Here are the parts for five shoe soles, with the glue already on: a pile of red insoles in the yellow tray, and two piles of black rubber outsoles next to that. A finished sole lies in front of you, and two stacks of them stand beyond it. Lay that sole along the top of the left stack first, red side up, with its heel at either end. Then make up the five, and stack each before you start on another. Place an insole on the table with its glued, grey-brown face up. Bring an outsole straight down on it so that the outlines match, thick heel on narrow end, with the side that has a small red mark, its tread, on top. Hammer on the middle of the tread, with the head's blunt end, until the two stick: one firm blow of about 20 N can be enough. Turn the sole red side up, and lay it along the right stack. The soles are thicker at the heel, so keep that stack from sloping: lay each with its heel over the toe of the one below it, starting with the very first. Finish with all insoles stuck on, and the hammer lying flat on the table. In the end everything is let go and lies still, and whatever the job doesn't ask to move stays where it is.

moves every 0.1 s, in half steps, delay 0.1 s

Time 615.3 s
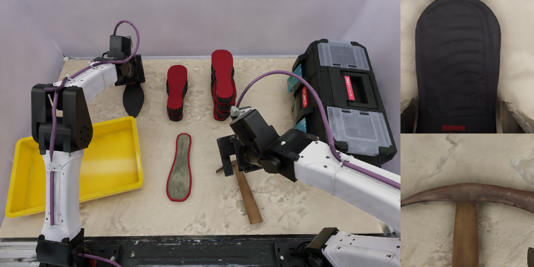C561 R528652306487588545597501526090 L432668401487572568598501518058

L500492500
L499484502
L498458506
L497434509
L496398516
L496378518
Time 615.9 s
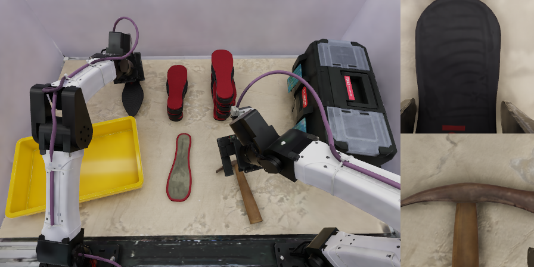C561 R528652306487588545597501526090 L432661402487572568598501518057

L510380502501502498490
L522400480494504498490
L547430447487508500490
L569442427485508499490
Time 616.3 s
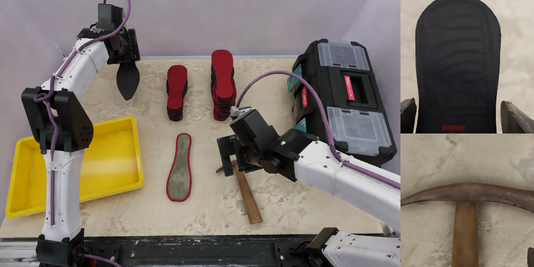C561 R528652306487588545597501526090 L432643404487570570598500518057

L585452418490510498490
L592432416497510497490
L583410424506508496490
L566402435514504497490
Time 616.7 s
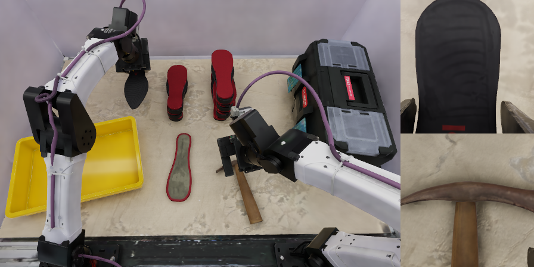C561 R528652306488588545597500526090 L446645391492578562599502511057

L557416436514502497490
L556434433511500498490
L560444434514502497490
L562448433514502497490
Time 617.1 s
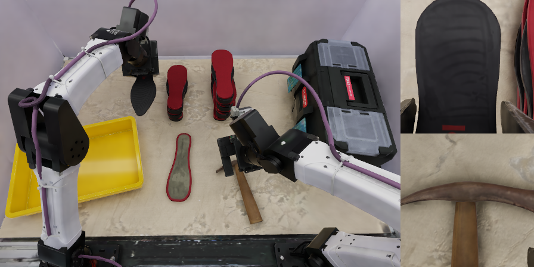C561 R528652306488588545597500526090 L454640380494578562600502508057

L561450431515502495490
L542444460517500495490
L540446461519498494490
L538454454518498496490
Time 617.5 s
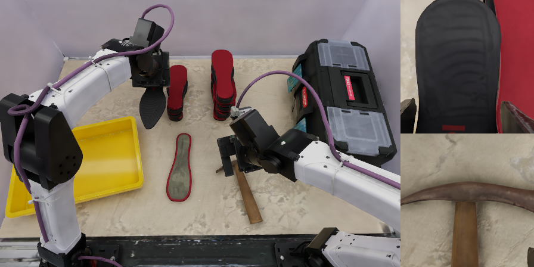C561 R528652306488588545597500526090 L463639370496578563600502504057

L545464435514500497490
L539460450515500495490
L542458454517500493490
L537464452517498493490
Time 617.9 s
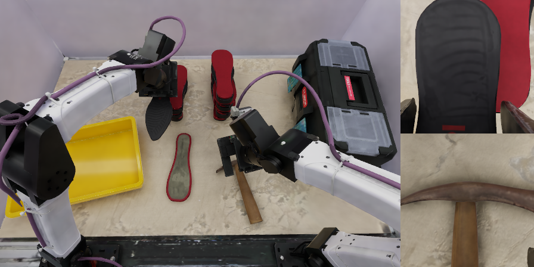C561 R528652306488588545597500526090 L470640360498578563600502501057

L538474435515500495490
L544478426515500495490
L546480425515502493490
L541484428515500493490
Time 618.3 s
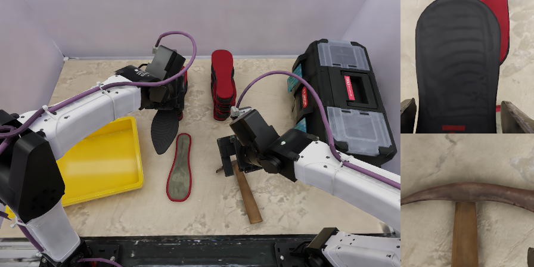C561 R528652306488588545597500526090 L475642348499577563600503499057

L524478456515498493490
L522482457515496493490
L523490453515496493490
L524498439515498495490
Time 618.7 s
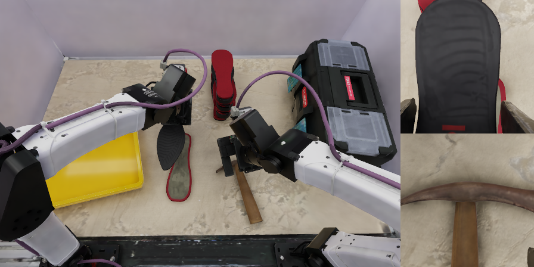C561 R528652306488588545597500526090 L479645339500576565600502497057

L530512434513500494490
L527514448513498494490
L519516464513496492490
L511504483513494492490
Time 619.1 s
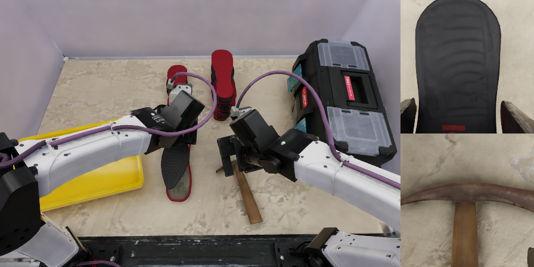C561 R528652306488588545597500526090 L483652328502576564600503494057

L507500492513494492490
L506496500513494492490
L508498501513496492490
L507500498513496494490
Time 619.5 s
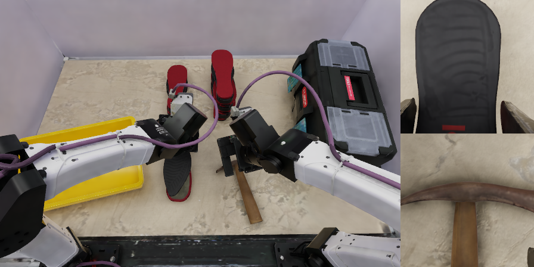C561 R528652306488588545597500526090 L483656326502575566600502495057

L507500498510498495490
L504496499510496497490
L503498503510496497490
L501504503509496499490
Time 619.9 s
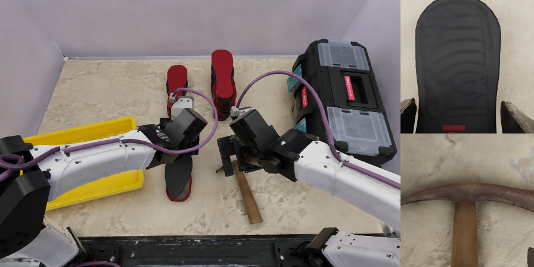C561 R528652306488588545597500526090 L484657326503574567600501495057

L499510502507498498490
L499508502506498500490
L499506502506498500490
L501502503
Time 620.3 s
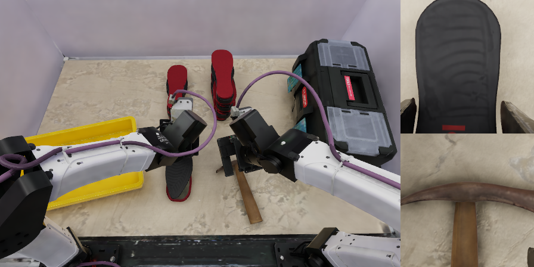C561 R528652306488588545597500526090 L484658326504573568600500495057

hold
hold
L498504499
L498504499
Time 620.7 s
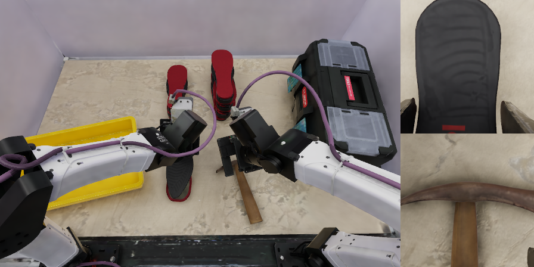C561 R528652306488588545597500526090 L484658326504572569600499495057

L498504499
hold
hold
hold
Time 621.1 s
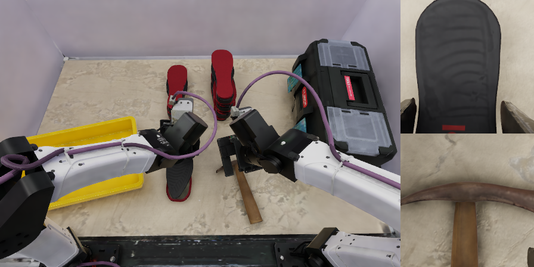C561 R528652306488588545597500526090 L484658326502572570600500496057

hold
hold
R500508500500500500475 L499504497
R499516502501502498475 L501508498
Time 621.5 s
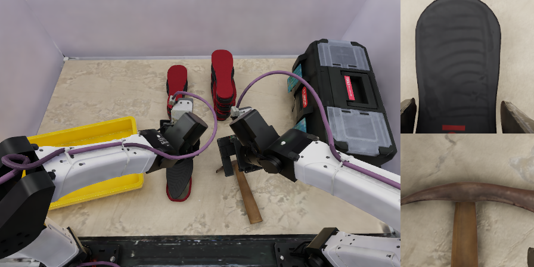C561 R528652306488588545597500526084 L484658326502572570600500496057

R499540502501502498481 L501516498
R496556505 L500522500
R495556509 L502520501
R491548512 L501516503
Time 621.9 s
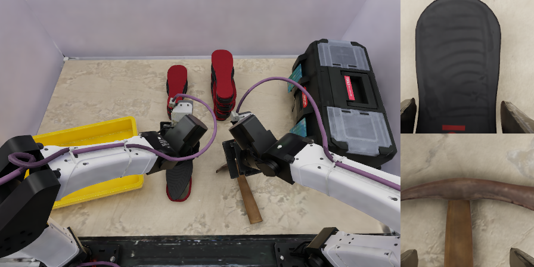C561 R531660304491590543597498525065 L484662326502572569600501496057

R485534518506502506500 L503510503501498496490
R485528518508502507500 L505508504
R486526516506502506500 L503508503
R487522512505502504500 L501508503
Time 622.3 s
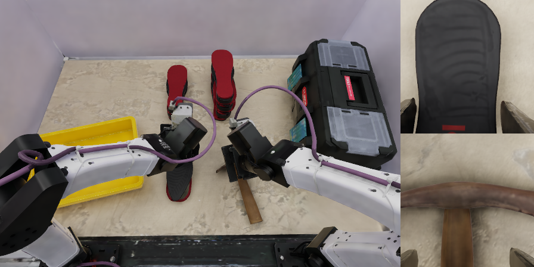C561 R530665305491590543597498525065 L484664326502572569600500497057

R487518512505502504500 L501506503
R489518513505502504500 L501506503
R492520510505502504500 L501506503
R492522510 L501506503
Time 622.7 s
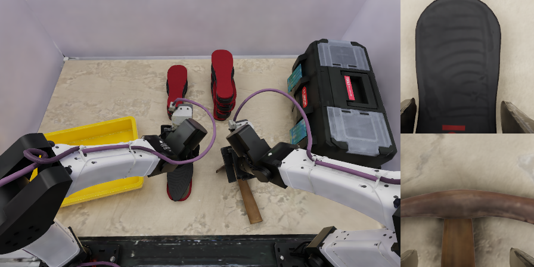C561 R530668305490589544597498525065 L484665326502572569600500497057

R491516507 L501504503
R490508509
R490502509
R492502510
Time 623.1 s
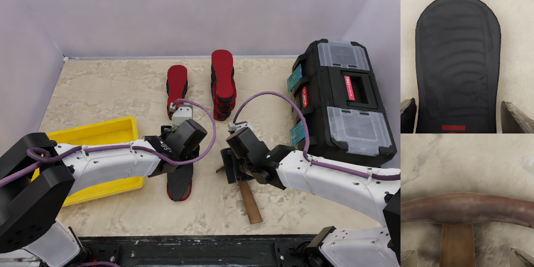C561 R530669306490589544597498525065 L484665326502572569600500497057

R493502508
R494502506
R494502504
R497502503
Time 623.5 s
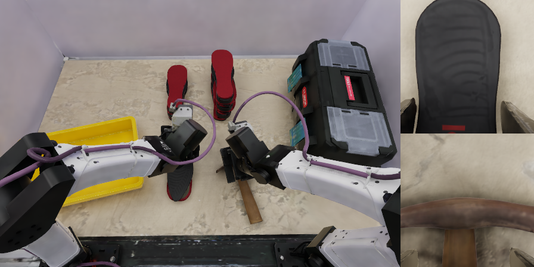C561 R529669306490588546597499525065 L484665326502572569600500497057

hold
hold
hold
hold
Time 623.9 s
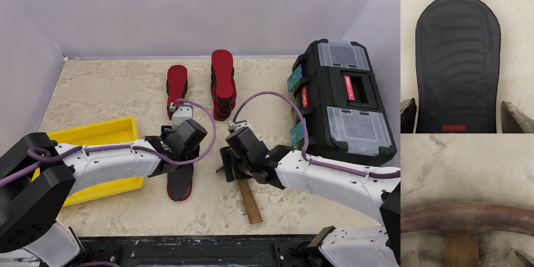C561 R529670307489588546597499524065 L484665326502572570600500497057

R501500498498500499460 L498500499498500499533
R501500498498500499460 L498500499498500499533
R501500498498500499460 L498500499497500501532
R500500500498500499473 L497502497
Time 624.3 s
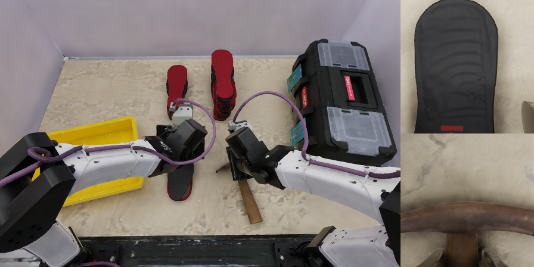C561 R529670307489588546597499524023 L485665326503571570600499497090

R500500500500500500477 L498502495
R502500501498500499478 L498502495
R500498500500500500478 L498502495
R500498500500500500478
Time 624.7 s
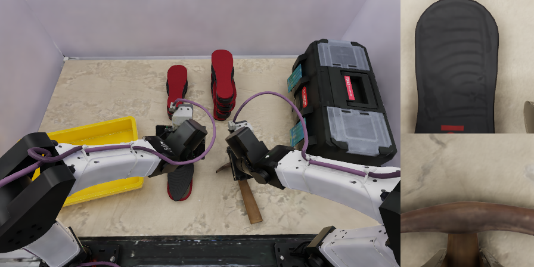C561 R529670307489588546597499524022 L484665326502572570600500497090

L500494500
L504488501
L506472502
L507458505
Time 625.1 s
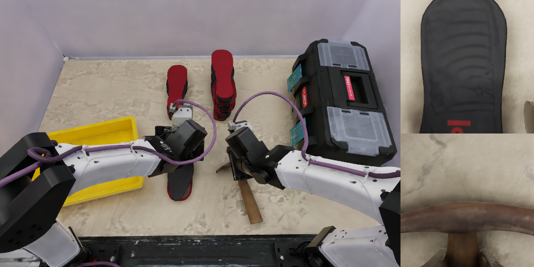C561 R529670307489588546597499524022 L483666325501573568600502497090

R500496500 L507438505
R500492500 L507422505504502495500
R500480500 L500408500507508492500
R501470498 L492400497510512489500
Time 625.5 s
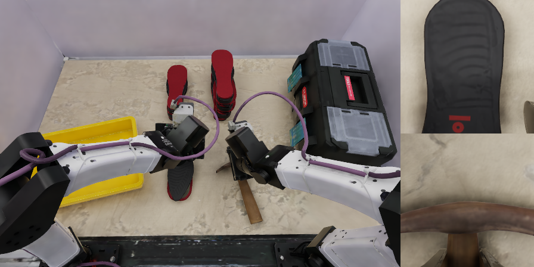C561 R529670307489588546597499524022 L483661325500574568600503497090

R498454499 L478406490515524488500
R495438502501500504490 L466418483517534489500
R482426508502498513490 L447436475519544490500
R463414519505498527490 L449440475521552488500
